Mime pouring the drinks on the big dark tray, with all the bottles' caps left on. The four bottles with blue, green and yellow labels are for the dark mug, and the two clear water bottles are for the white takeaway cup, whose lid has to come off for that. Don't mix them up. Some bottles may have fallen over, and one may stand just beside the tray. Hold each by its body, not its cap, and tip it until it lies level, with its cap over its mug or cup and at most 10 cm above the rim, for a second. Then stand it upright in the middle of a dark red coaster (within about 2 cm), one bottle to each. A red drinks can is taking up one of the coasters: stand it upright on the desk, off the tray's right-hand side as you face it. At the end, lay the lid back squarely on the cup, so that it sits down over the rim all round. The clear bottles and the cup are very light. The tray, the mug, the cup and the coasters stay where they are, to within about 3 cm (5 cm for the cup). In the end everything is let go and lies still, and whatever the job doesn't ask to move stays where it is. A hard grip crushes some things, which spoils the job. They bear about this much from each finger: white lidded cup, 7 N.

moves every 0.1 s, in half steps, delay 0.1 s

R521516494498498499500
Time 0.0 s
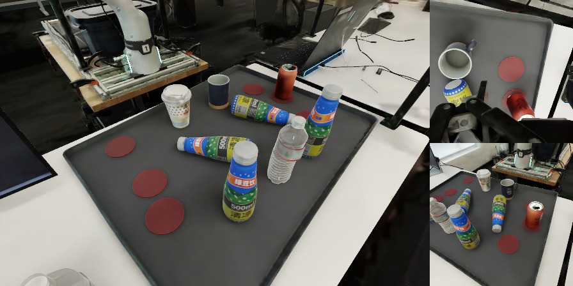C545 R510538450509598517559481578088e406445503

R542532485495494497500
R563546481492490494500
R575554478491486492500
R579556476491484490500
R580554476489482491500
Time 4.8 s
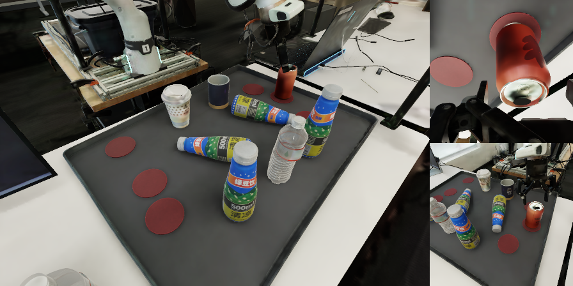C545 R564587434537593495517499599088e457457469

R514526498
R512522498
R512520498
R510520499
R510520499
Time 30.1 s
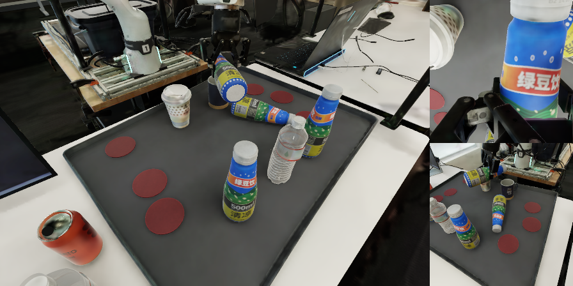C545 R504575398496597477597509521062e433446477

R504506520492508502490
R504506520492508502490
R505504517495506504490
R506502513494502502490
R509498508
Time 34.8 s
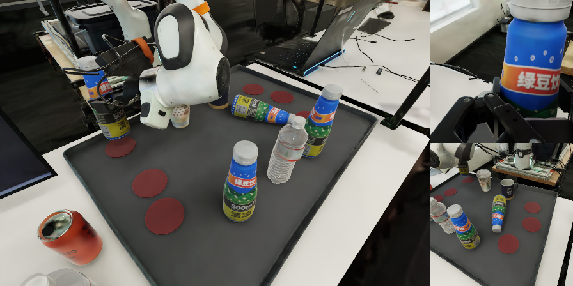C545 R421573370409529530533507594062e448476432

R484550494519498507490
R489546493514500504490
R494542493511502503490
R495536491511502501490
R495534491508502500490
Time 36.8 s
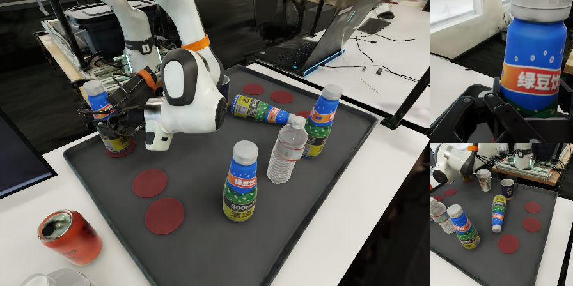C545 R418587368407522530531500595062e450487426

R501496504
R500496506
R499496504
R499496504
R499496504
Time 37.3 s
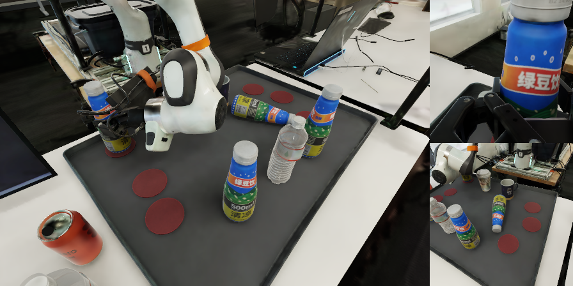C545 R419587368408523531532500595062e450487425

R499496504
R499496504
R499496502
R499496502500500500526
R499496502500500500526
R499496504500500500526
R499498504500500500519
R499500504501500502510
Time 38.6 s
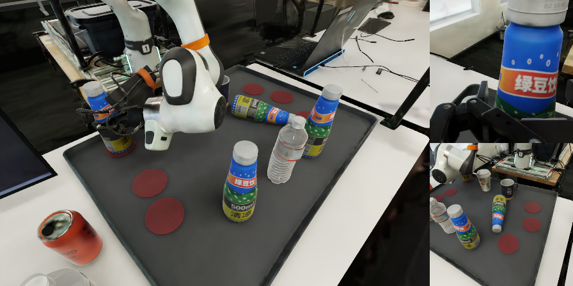C545 R418586369408523531532500595088e450487426

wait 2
R528492489
R557486481
R583482471
R600482464
R595486469493506490500
R583490477485512479500
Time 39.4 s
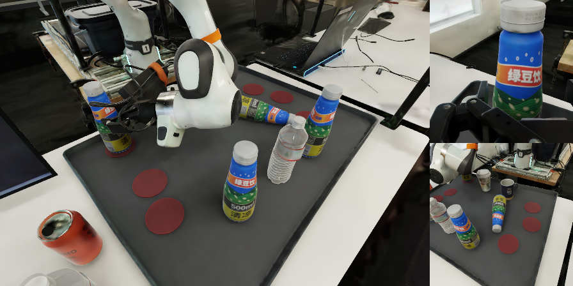C545 R428582367408524531532501595088e453487427

R563484496479520471500
R547474511471524465500
R537470524467526460500
R533472534464524457500
R530476545462524457500
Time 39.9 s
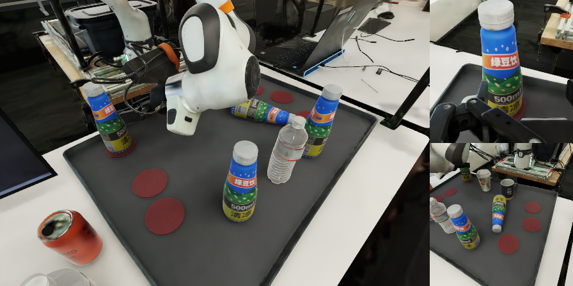C545 R440578368418543537544507590088e452482430

R531482553462524457500
R532490559460522458500
R533496561460522458500
R535500562461524460500
R535502562463524459500
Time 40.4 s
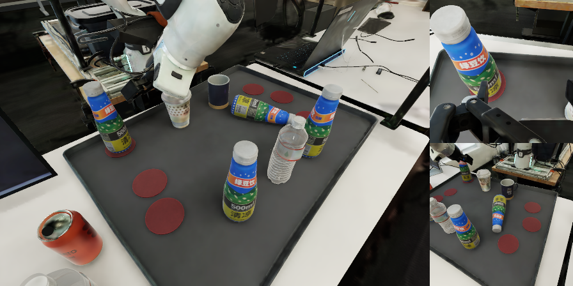C545 R448574376439570536560512579088e442464442

R537500560463524459500
R538500556460524458500
R539496553460524458500
R539492553460524458500
R540486551461526460500
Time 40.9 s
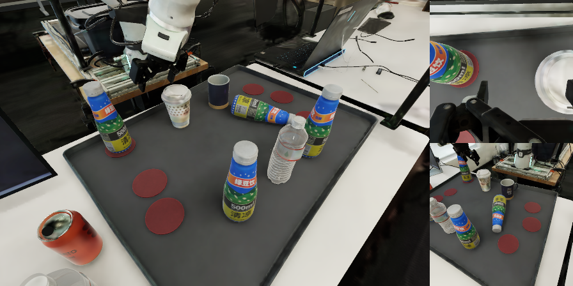C545 R456574385464589527574510566088e433452459

R540482549461526460500
R540482544461524462500
R535482540464522465500
R528484531469518472500
R518496520475512480500
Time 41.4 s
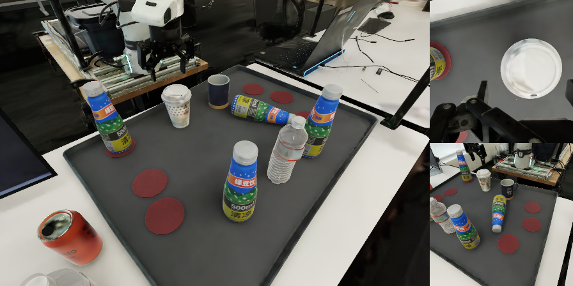C545 R464573394490599511585503553088e425445477

R513506509481508487500
R511514503486506489500
R511516497489504491500
R513516494491504492500
R512514492491502492500
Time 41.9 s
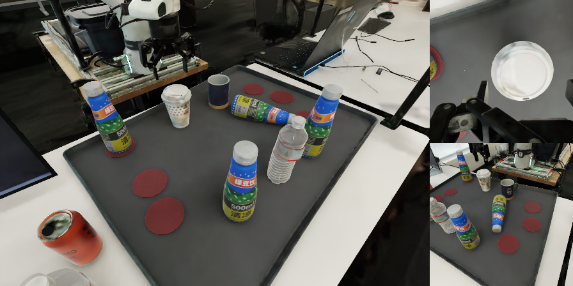C545 R465575397497600504588501548088e423444484

R514514492492502494500
R514508490493502496500
R514504490494500495500
R513500488494500495500
R513500488495500497500
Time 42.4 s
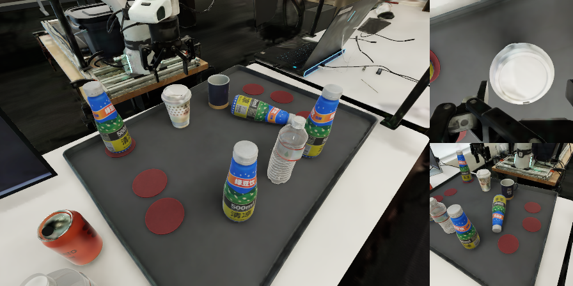C545 R466577397499600503588500547088e423444484

R513500488495500497500
R513500488495500497500
R512500490
R508502493
R505502496
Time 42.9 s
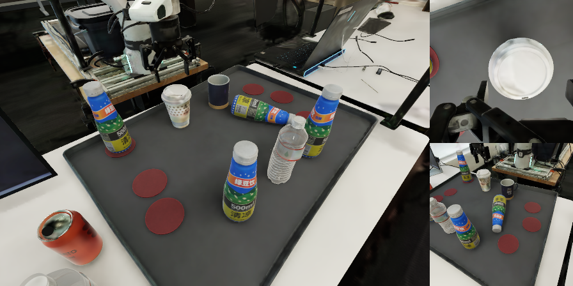C545 R467576396500600501588500547088e423444484

R504502499
hold
hold
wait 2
R499516498
R500528500
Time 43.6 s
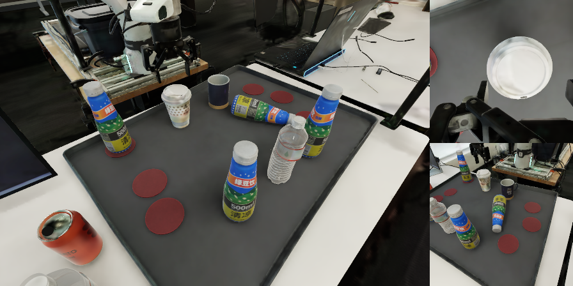C545 R467577396500600500588500547088e423444484

R498538501
R497540503
R497536503
R497528503
R498524501
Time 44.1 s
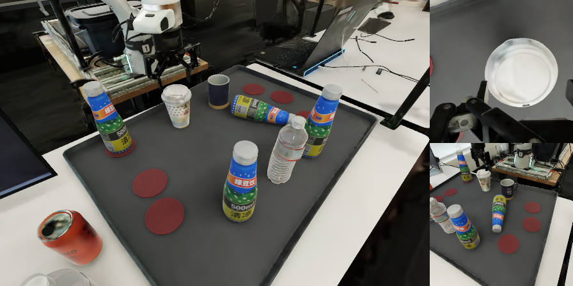C545 R467583396500600501589499546088e425445480

R496518501
R496516501
R497518503
R497516503
R497512503
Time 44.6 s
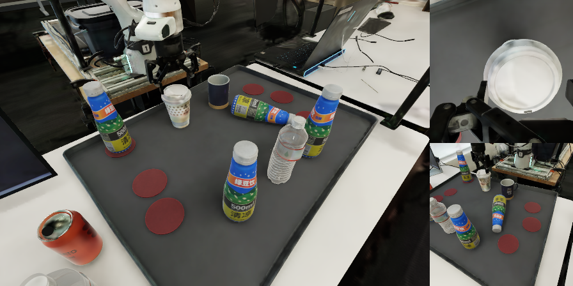C545 R468586396501600501589499546088e426445477

R497506503
R497502503
R496500501
R496500501
R494500502
R496500501
R496498501
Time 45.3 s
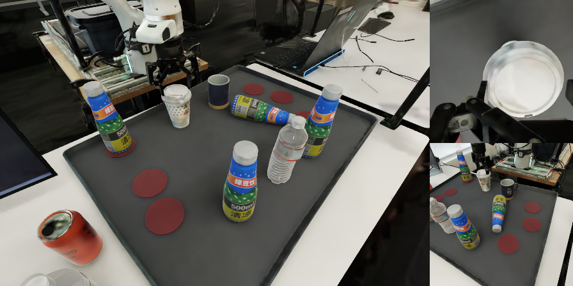C545 R468587396501600501589499546088e426445476

R496498499
R496498499
hold
hold
hold
R498498501500500500460
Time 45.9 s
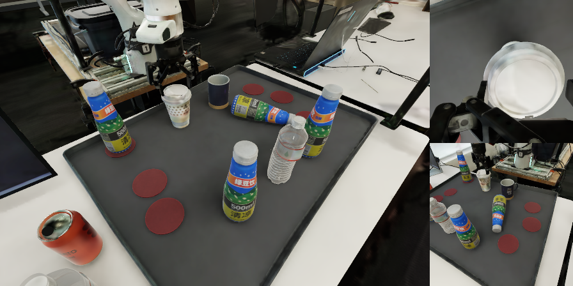C545 R467587396500600501588500547088e426445476

R498498501500500500460
R498498501500500500460
R498498501500500500460
R498498501500500500460
R498498501500500500460
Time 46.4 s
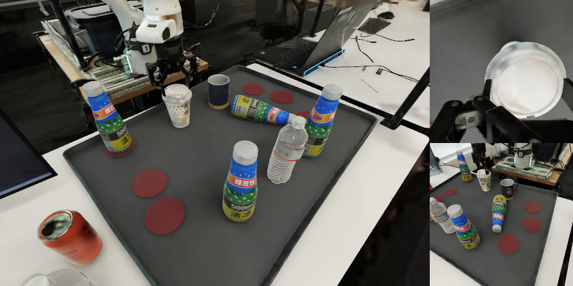C545 R467587396500600500588500547079e426445476

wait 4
R499484498
R500466500
R507452494
R514442490
R534456473
R552474459502498501490
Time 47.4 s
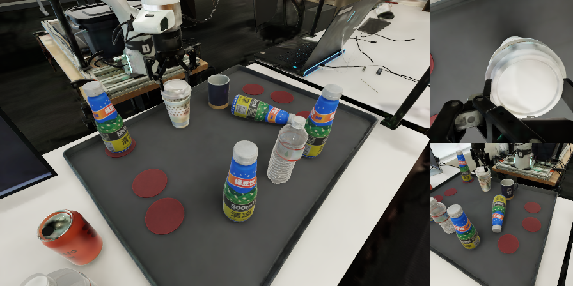C545 R468581395501600498588500547079e425445479

R565494447
R574508440507496502490
R576516433509496503490
R576520427509498503490
R575520423509498503490
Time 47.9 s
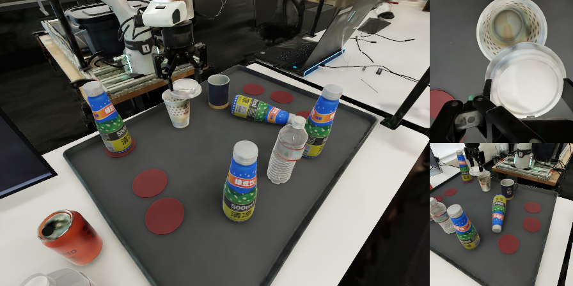C545 R477577386501600497588500548079e428446474

R575520423507498504490
R573526424507498504490
R571534424507498504490
R563552433507498502490
R556568437509496502490
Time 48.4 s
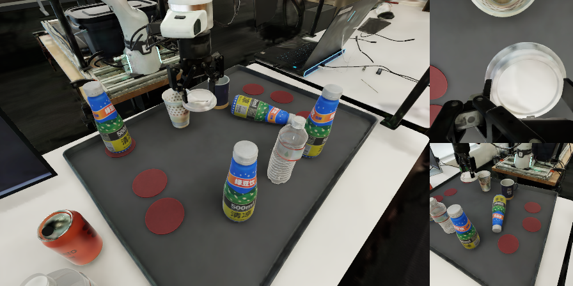C545 R488579372501600497587501549079e434451461

R542586452509496503490
R532598461507496502490
R524606470505496503490
R519608473
R516602476
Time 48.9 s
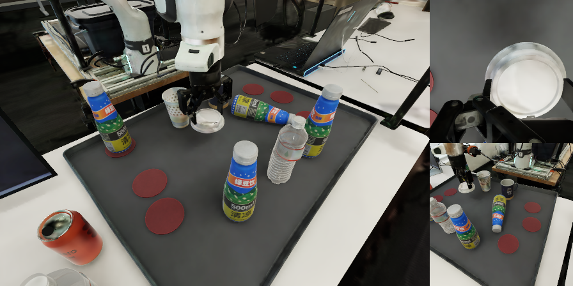C545 R492592366500600500586500550079e440458449

R515592479502496499490
R515578481
R514556483
R512548486
R513544488
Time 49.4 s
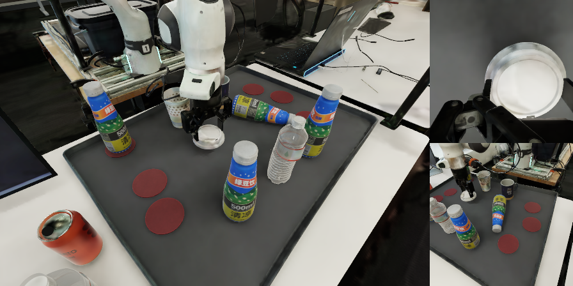C545 R492605365500600501586500551079e444465442

R512542490
R512542490
R510540491
R510538491
R510538491
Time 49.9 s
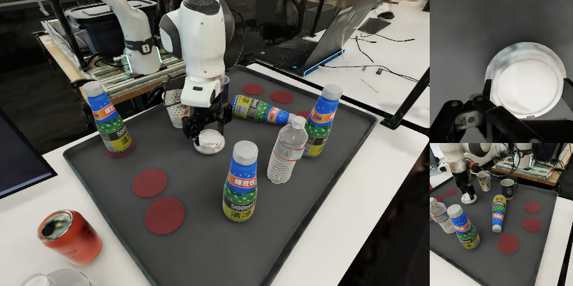C545 R492609364500600501586500551079e445467440

R510538493
R510534493
R510528493
R510522491
R510520491
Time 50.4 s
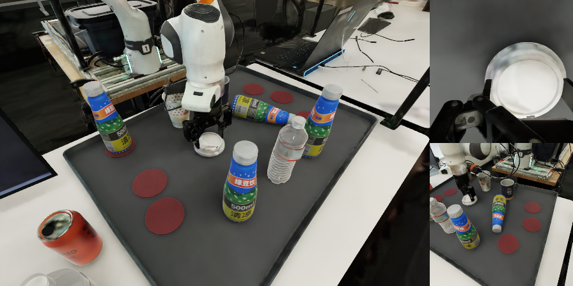C545 R492612364500600501586500551079e445469438

R510518491
R508518493
R507514496
R503508497
hold
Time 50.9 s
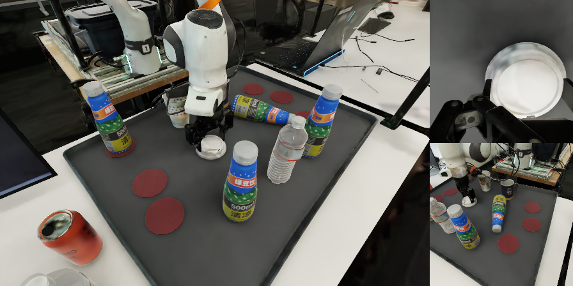C545 R494614363500600501586500552079e447470437

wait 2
R499498502
R499498504
R499498504
R499498504
R499498504
R499498504
R499498504
R499498504500500500514
R499498504500500500510
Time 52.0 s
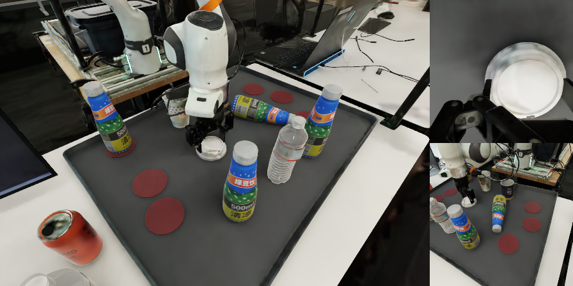C545 R494615363500600501585500552079e447471437

R499498504500500500510
R499498504500500500505
R499498504
R499498502
hold
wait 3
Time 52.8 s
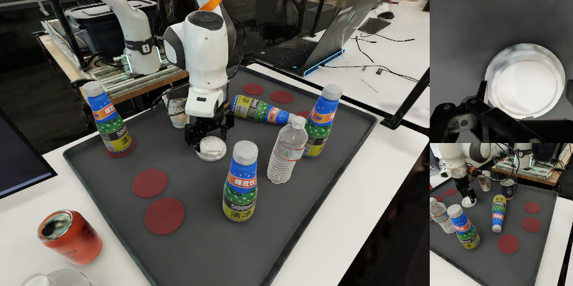C545 R494615363500600501585500552088e447471437

hold
R498464492498502499500
R495430483496504499500
R486422460491510497500
R476426447487514498500
